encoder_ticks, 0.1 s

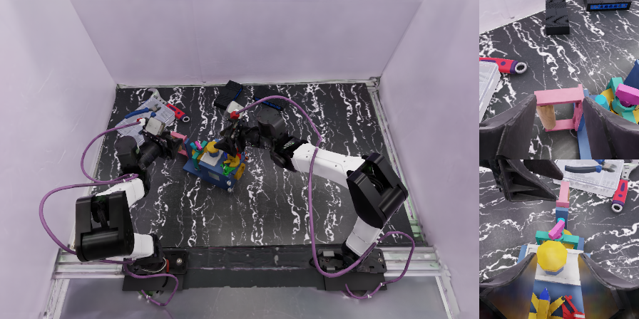R joints 42 100 65 22 -27 -5, 331 98 209, 34 92 -21, 94 -35 0, 43. L joints 9 79 27 43 40 7, 378 258 156, 85 -51 -13, -52 -86 -2, 46. Camera -178 29 962, 50 1 -87, -1 -100 -1
2529,3182,2789,2294,1746,1987,43,2151,2947,2350,2534,2497,2133,46

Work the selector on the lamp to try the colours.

2529,3182,2789,2294,1746,1987,43,2163,2965,2342,2484,2462,2159,47
